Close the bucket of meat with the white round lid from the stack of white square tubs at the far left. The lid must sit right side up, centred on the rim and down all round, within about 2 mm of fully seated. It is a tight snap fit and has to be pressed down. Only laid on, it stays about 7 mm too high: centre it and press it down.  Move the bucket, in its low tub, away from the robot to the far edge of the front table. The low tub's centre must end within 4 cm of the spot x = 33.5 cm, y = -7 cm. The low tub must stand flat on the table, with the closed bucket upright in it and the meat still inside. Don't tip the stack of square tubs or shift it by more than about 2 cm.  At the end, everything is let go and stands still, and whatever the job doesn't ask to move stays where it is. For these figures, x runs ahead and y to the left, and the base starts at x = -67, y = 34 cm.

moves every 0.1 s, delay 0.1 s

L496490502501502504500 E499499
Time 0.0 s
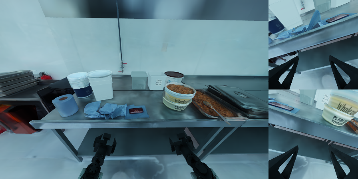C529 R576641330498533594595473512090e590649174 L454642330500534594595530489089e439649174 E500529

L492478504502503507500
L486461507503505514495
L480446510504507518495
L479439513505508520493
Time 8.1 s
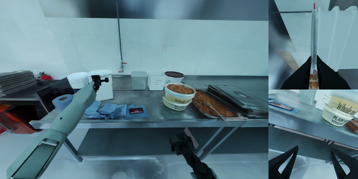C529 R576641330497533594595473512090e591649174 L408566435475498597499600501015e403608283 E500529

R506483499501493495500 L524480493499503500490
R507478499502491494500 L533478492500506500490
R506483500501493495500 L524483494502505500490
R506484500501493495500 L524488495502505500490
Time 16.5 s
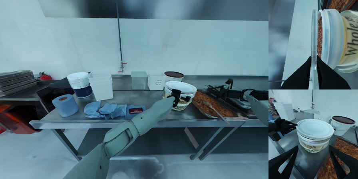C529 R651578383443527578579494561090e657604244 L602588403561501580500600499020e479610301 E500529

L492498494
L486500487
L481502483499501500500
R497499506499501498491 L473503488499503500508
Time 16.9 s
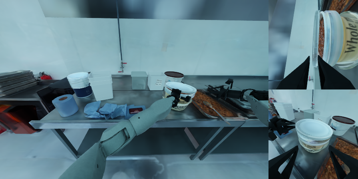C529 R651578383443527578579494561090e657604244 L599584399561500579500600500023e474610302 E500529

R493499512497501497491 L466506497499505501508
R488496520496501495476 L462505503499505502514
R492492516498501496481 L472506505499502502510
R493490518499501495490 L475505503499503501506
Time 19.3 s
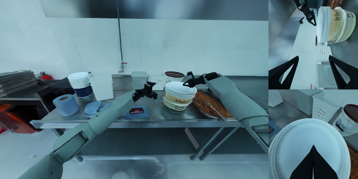C529 R625583425457560567578487561000e638588287 L546578399582499557500600501088e425609297 E500529

R493501508499500499500 L493505499
R494501508 L493505500
R495499505 L494504501
R496499503 L497505500
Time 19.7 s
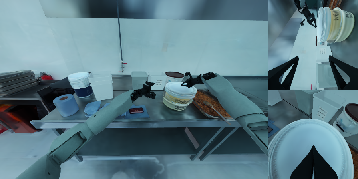C529 R623584427458562567578487561000e636587289 L544578399583499555500600502088e424608296 E500529

R498500502 L500505499
R499501502 L501505499
R498501501 L500505499
L500505499
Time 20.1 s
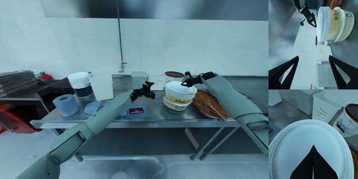C529 R623584428458562567578487561000e636587290 L543578399583499555500600502088e423608296 E500529

L500504499
L500504500
hold
hold
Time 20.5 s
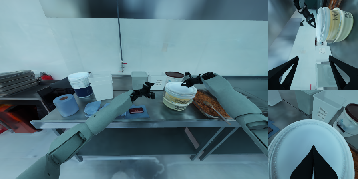C529 R622584428458562567578487561000e636587290 L543579399584500555500600501088e423609296 E500529

hold
R500506500
R501511499
R500520499
R500529499
R500522499
R499519499
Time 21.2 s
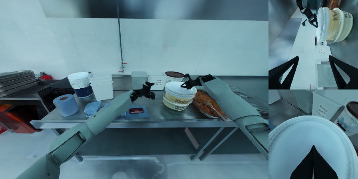C529 R623589428458561568579486560000e636590289 L544579399584500555500600501088e423609296 E500529

R499523499
R498527498
R498527498497499499500
R498530497496500498500
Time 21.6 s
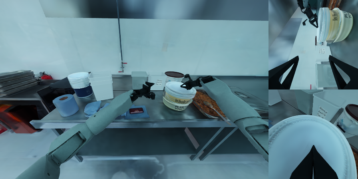C529 R623590428457558569578485561000e636591288 L544579399584500555500600501088e423609296 E500529

R499533497496500498500
R500536497495501499500
R500538496495501499500
R500540496494501498500
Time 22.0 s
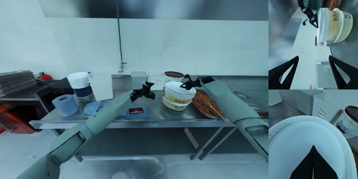C529 R623590428456556570577484561000e636592288 L544579399584500555500600501088e423609296 E500529

R500541496494501498500
R500541496493501498500
R500541496493501498500
R500540496493501498500
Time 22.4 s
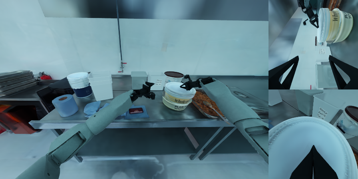C529 R622591429455556570577484562000e635592287 L543579399584500555500600501088e423609296 E500529

R501540496493501497500
R501540496493502497500
R501540496493502497500
R500540496493502498500
R501540496493502498500
R500540496493501497500
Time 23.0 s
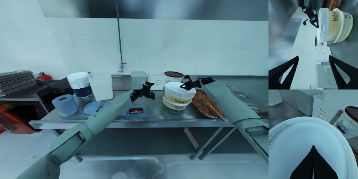C529 R622591429455555570577484562000e635593287 L543579399584500555500600501088e423609296 E500529

R500541496493501497500
R501540496493501497500
R501529496494502497500
R501517495495502497500
R501495495497501497500
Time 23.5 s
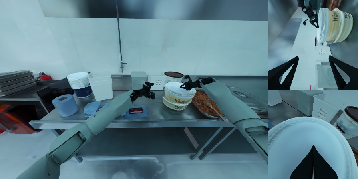C529 R622591429456555571577484561000e636593287 L543579399584500555500600501088e423609296 E500529

R502473495500500497500
R504465486507497496514
R510462480514496493508
R517477472517495491513
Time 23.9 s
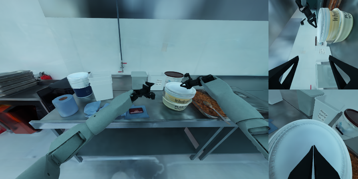C529 R621583426457555572575477562006e638592285 L543579399583500555500600501088e423609296 E500529

R518500469515495490505
R515514467513495489512
R513514468512496489509
R508507478508497492506
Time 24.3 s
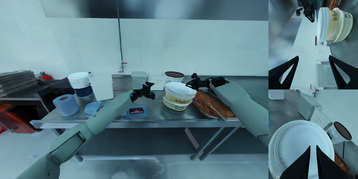C529 R627579415459543580567454559019e648596271 L543579399584500555500600501088e423609296 E500529

R510505478509498492509
R510500477512497491508
R506504479509497492505
R510510479507499492509e513503471
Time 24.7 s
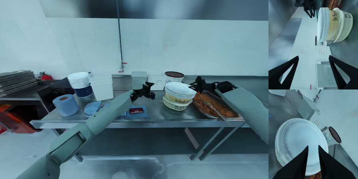C529 R629578407460534585558438553029e654597260 L543579399584500555500600501088e423609296 E500529

R507506486506499494509e508503480
R504503481508498493505
R505506485506499494500
R508506482507499492509
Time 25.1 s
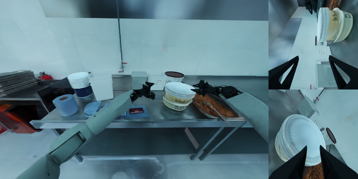C529 R632579402461529588552429547037e658598251 L543579399584500555500600501088e423609296 E500529

R506505486506499493509
R507504482507499492505
R506504485506499493500
R505507483506499492508
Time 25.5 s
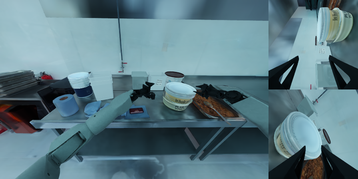C529 R635579395463522590544419538045e663596242 L543579399584500555500600501088e423609296 E500529

R504507487505500493508
R503508485506500492505
R503507488506499493500
R503511485508499490508
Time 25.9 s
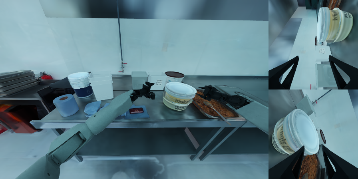C529 R636580391465517592537412530053e665593235 L543579399584500555500600501088e423609296 E500529

R503513486509501489508
R500514487507500491505
R497523490507500489508
R497526493509501486508
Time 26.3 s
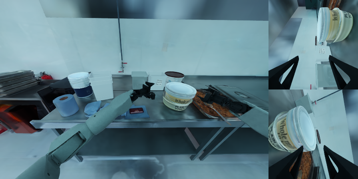C529 R638583387468509594525405518061e667591228 L543579399584500555500600501088e423609296 E500529

R494528495509501487512
R493527498507501490508e494516497
R494520501506501492500e493516499
R497514501504501495500
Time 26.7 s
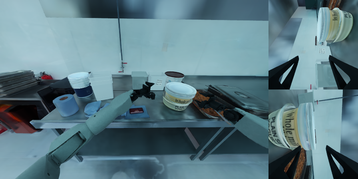C529 R636592386471503596507400505074e667594226 L543579399584500555500600501088e423609296 E500529

R498508504502501497500
R500501508502501498500
R500499509502501498500
R499500508
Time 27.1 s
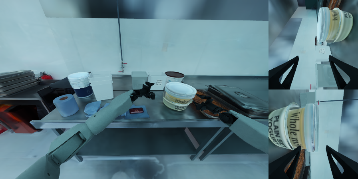C529 R634596388471502596502400503074e665598228 L543579399584500555500600501088e423609296 E500529

R499501507502501499500
R499501507
R499502507502501499500
R500500504
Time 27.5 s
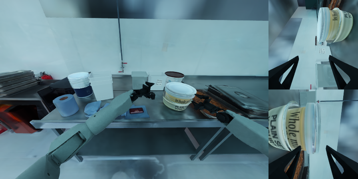C529 R633597390471501596501400501074e663600229 L543579399584500555500600501088e423609296 E500529

R501499502
R502499501
R502499501
R502499501
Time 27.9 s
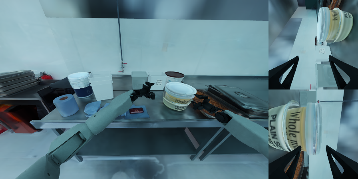C529 R633598390472500596500400500074e662601230 L543579399584500555500600501088e423609296 E500529

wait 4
R499500503
R499499506
R498499506
R498499506
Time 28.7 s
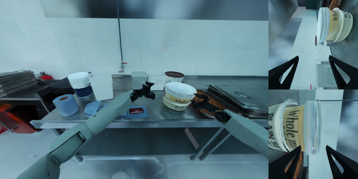C529 R633597392472499596501400499074e662602232 L543579399584500555500600501088e423609296 E500529

R498500507
R498500506499501500500
R497500506
R497500506
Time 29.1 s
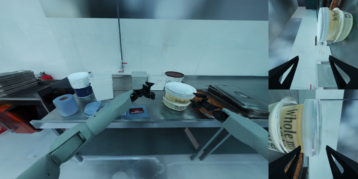C529 R633597394473500596501400500074e660604234 L543579399584500555500600501088e423609296 E500529

R497500506
R498500506
R498500506
R497500507
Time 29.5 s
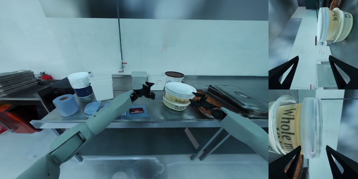C529 R632596397474500597501400500074e659605236 L543579399584500555500600501088e423609296 E500529

R497501506
R500500500
R500500500
hold
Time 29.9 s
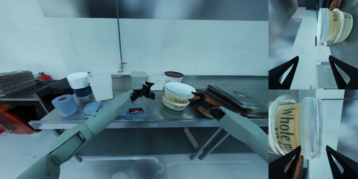C529 R631596398473500596501400500074e658606238 L543579399584500555500600501088e423609296 E500529

hold
R501500499500500500460
R501501498500500500460
R500498498501500500460
R500498499501500500460
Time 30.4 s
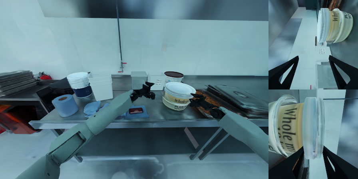C529 R631598398473501596500400502051e658606237 L543579399584500555500600501088e423609296 E500529

R501497499501500500460
R501497499501500500460
R501497499
R501497500
R501498500
R500498500
R500498500
R500498500
hold
R496498499
R491496500
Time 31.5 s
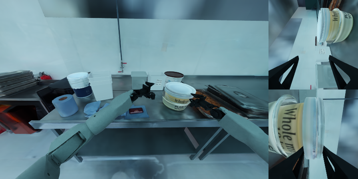C529 R631598398473501596500400501051e659606237 L543579399584500555500600501088e423609296 E500529

R487495502
R483496504
R480494507
R477492509
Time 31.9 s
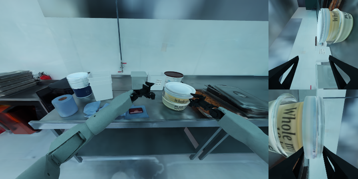C529 R631598398475501597500400501051e658606238 L544579399584500555500600501088e423609296 E500529

R480492508
R478490511e490509516
R481491513
R476490518500496500490e485512522
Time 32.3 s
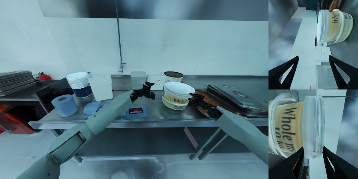C529 R629598399476501597500400501051e658607239 L543579399584500555500600501088e423609296 E500529

R477491520500497500490e483514525
R480490517e485512521
R479491520e484513524
R500500500500500500490 B500500500
